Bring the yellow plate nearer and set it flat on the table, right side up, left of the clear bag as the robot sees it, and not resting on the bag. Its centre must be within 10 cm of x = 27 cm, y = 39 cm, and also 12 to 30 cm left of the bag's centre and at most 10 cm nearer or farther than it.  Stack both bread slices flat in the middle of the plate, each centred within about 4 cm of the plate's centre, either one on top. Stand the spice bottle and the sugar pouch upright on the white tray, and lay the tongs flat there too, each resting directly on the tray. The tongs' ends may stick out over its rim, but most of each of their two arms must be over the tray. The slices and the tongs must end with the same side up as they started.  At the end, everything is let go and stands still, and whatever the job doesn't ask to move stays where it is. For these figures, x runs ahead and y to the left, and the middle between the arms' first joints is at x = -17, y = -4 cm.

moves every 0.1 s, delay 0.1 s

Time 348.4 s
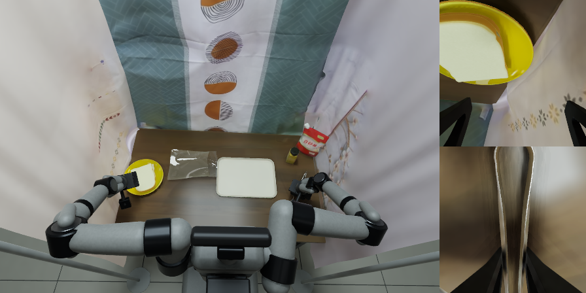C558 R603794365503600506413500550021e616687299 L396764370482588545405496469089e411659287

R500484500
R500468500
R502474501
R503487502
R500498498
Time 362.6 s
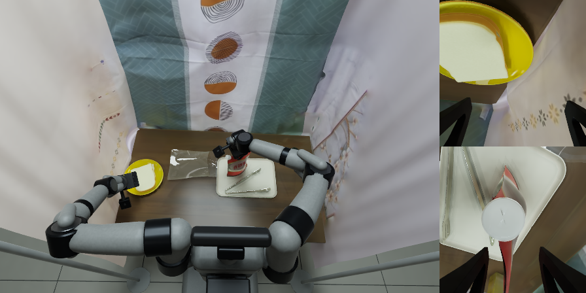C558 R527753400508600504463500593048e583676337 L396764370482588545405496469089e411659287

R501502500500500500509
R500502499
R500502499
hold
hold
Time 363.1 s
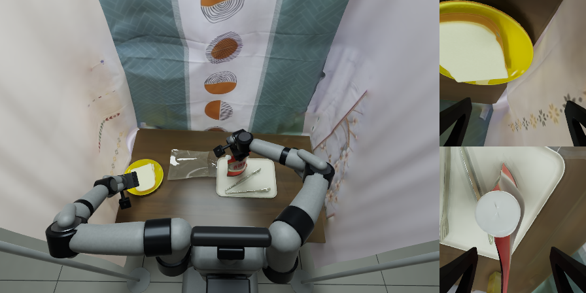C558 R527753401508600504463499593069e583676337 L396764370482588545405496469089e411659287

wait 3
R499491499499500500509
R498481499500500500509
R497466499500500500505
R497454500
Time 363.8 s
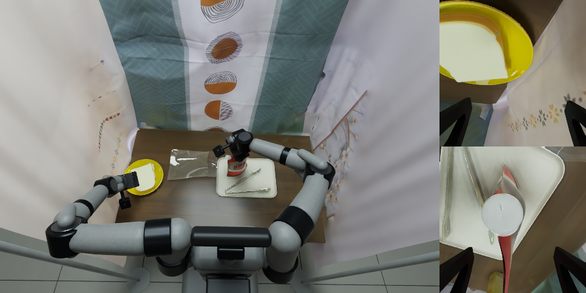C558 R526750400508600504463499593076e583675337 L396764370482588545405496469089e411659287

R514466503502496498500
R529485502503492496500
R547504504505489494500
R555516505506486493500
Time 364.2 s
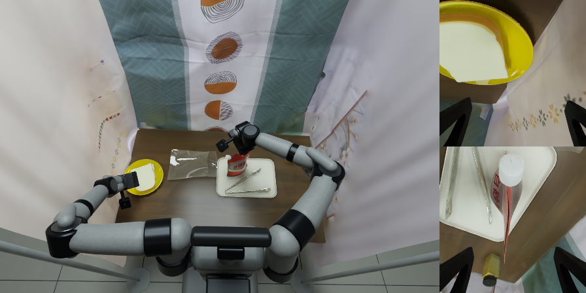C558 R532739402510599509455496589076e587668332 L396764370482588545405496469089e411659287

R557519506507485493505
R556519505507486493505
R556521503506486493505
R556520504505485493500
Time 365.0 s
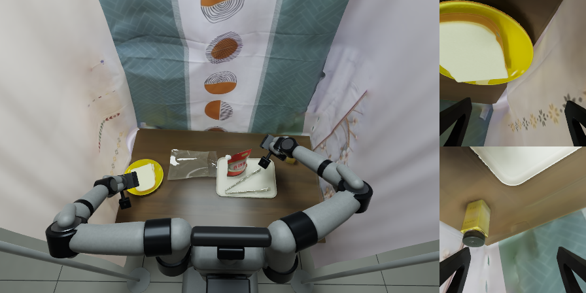C558 R575753407520591537419494558082e601667317 L396764370482588545405496469089e411659287

R553521503505487494505
R549521501504488494505
R538524505503491495500
R528527508502494497500
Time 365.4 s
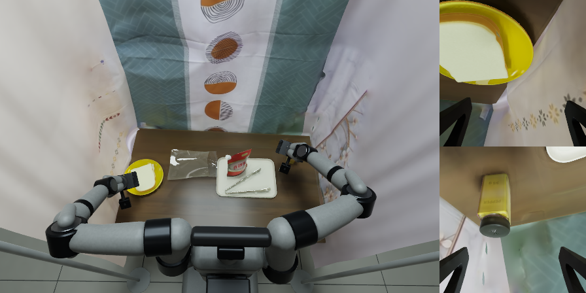C558 R595761410520585548409498541086e604670315 L396764370482588545405496469089e411659287

R513519505500497499500
R498507502
R495498502
R498496503
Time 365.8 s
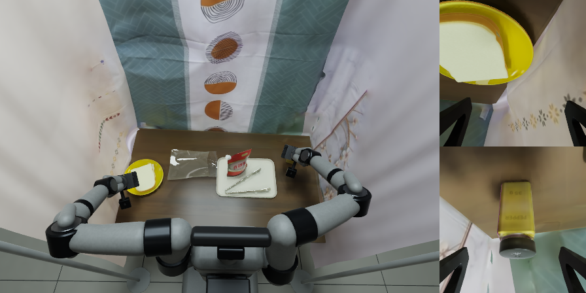C558 R602769410520585548407500538086e604674317 L396764370482588545405496469089e411659287

R499497502
R499496502
R499497502
R499498501
hold
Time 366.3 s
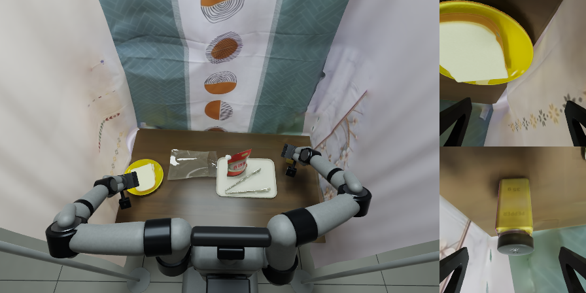C558 R601768410520585549407500538086e604674317 L396764370482588545405496469089e411659287

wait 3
R502508504500499500500
R503515509500498500500
R505519513500498500500
R503525507498497500500
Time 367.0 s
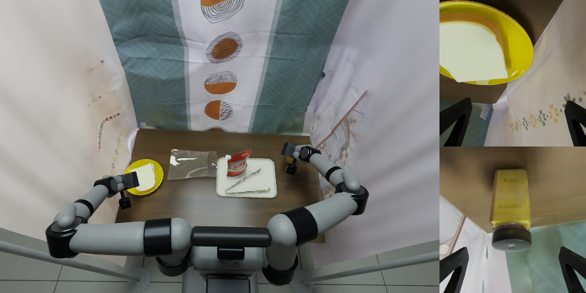C558 R602769414519584551407499536086e603676319 L396764370482588545405496469089e411659287

R502524507499497500500
R502522508
R502520507499499500496
R502519505
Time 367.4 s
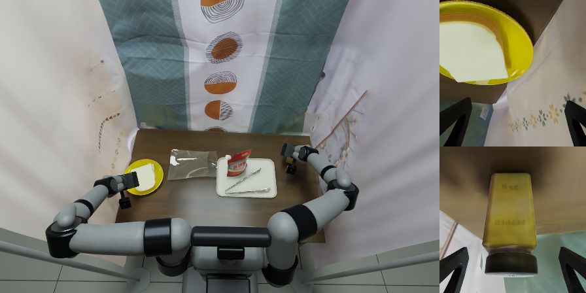C558 R603776418517584551405500533086e600682324 L396764370482588545405496469089e411659287

R501512502
R500507499
R501504498500500500460
R502504499500500500460
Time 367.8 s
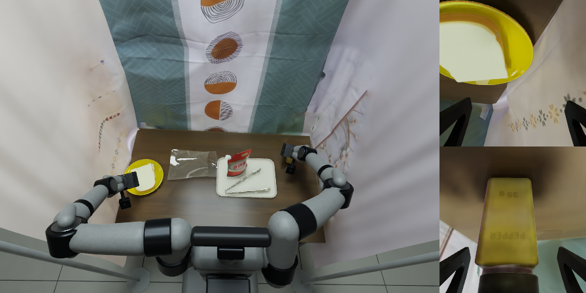C558 R603779420517585550405500532083e598685326 L396764370482588545405496469089e411659287

R502503499500500500469
R501502500500501500489
R500501500500500500493
R500502499500500500493
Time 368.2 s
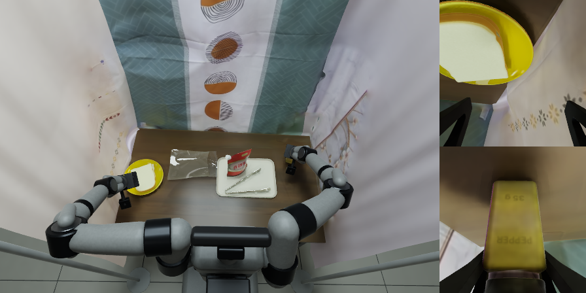C558 R604780419517585550405500532044e599685326 L396764370482588545405496469089e411659287

R500501499500500500493
R500486499
R500470499
R501473501
R507481505
R505494501
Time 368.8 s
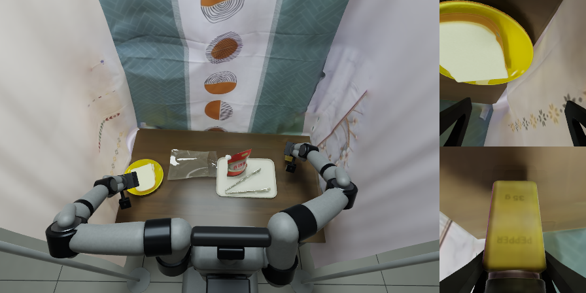C558 R602773420515585551405499531044e599681324 L396764370482588545405496469089e411659287

R503497499
R502498499
R502500499
hold
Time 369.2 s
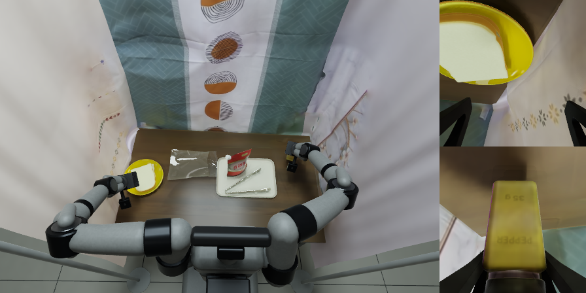C558 R603772419516585550405499532044e600680324 L396764370482588545405496469089e411659287

hold
R482500486500494500490
R465500472500487500490
R457498468501484500490
R462492473502485499490
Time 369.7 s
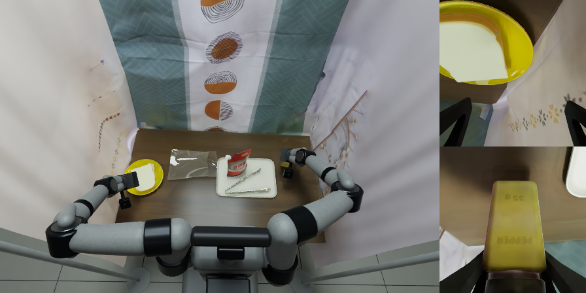C558 R593775410510586549402500520043e602678320 L396764370482588545405496469089e411659287

R463491473502485500490
R460493472502484500504
R459495471502484501500
R458494471502484501490
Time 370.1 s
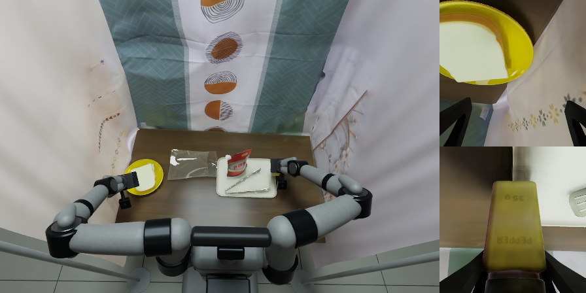C558 R578775398501587550400501501043e604673315 L396764370482588545405496469089e411659287

R464496476503486501490
R469499480503488501490e504501494
R481504490502492501504
R491509495500497501500
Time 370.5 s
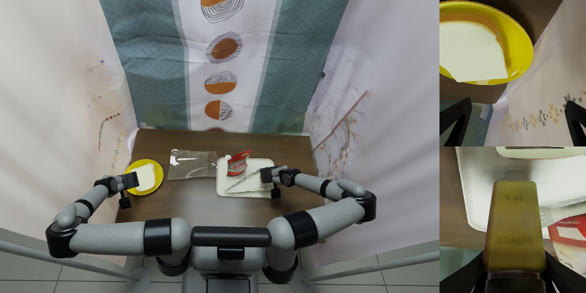C558 R562775386490586551402500480043e605671312 L396764370482588545405496469089e411659287

R498513500501499500490
R498513503
R497508503
R498503502
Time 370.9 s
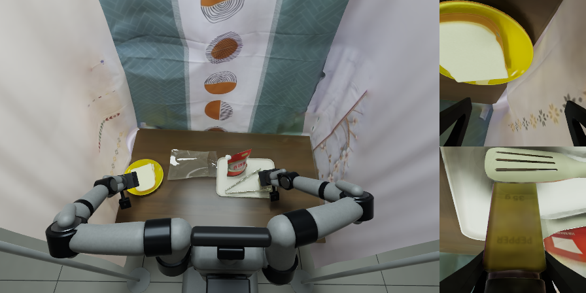C558 R562779385489585551402500479043e605674313 L396764370482588545405496469089e411659287

R498501502500499501537
R498501502500499501537
R498501501500500500527
R497500501501500501507
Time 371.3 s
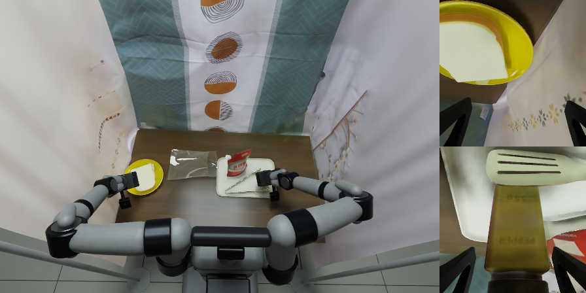C558 R562779386489586551402500479076e605674313 L396764370482588545405496469089e411659287

R498500501
hold
hold
hold
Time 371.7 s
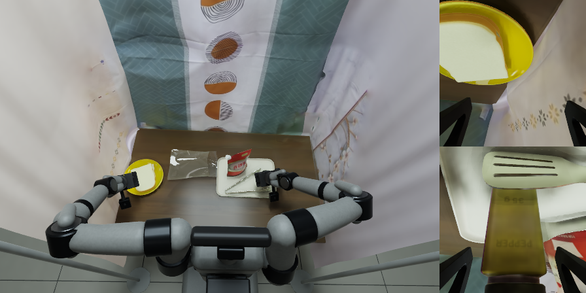C558 R562780386489585551402500479079e605674313 L396764370482588545405496469089e411659287

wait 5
R500493496500499500508
R501486491500500500508
R504476485499500500506
R509470482
R510466482
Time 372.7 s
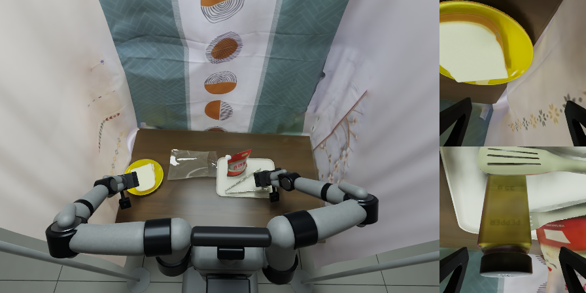C558 R561773382487585552403499477087e606670308 L396764370482588545405496469089e411659287

R507464484
R505460491
R504459496
R502475499
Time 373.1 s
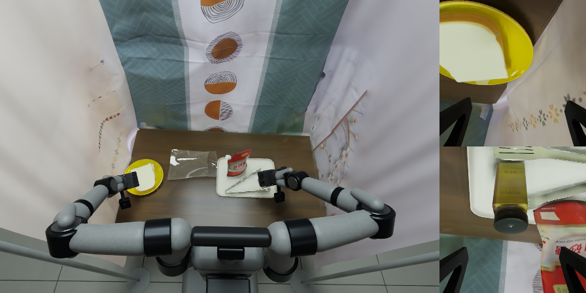C558 R562760378488585551403499478087e607662299 L396764370482588545405496469089e411659287

R501489501
R501498499
R499500497
R499501497
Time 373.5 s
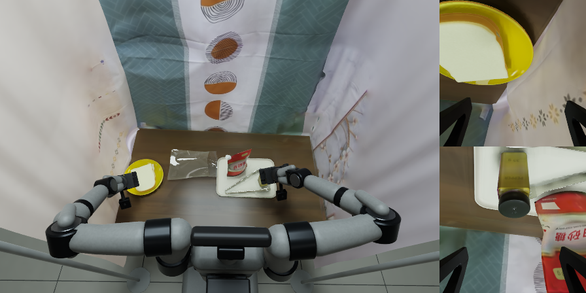C558 R563754378488585552402500478087e607659295 L396764370482588545405496469089e411659287

R499501497
R500501498
hold
hold
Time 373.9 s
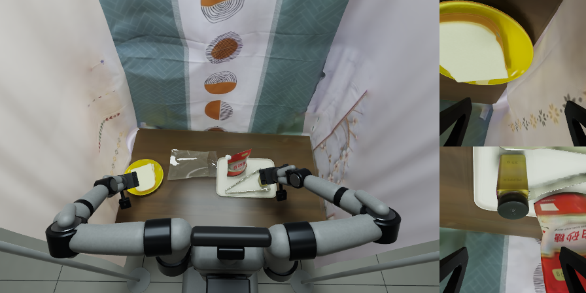C558 R563754377488585551402499478087e607659295 L396764370482588545405496469089e411659287

hold
hold
hold
hold
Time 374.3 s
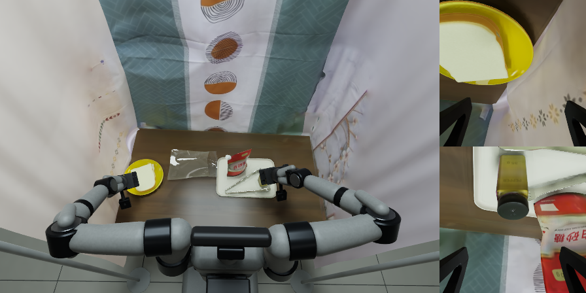C558 R563754377488585551402499478087e607659295 L396764370482588545405496469089e411659287

hold
hold
hold
hold
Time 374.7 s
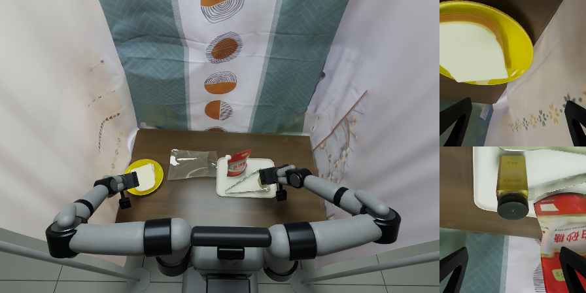C558 R563754377488585551402499478087e607659295 L396764370482588545405496469089e411659287

hold
hold
hold
hold
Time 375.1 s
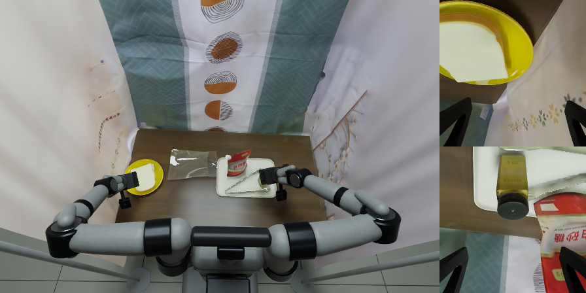C558 R563754377488585551402499478087e607659295 L396764370482588545405496469089e411659287

done
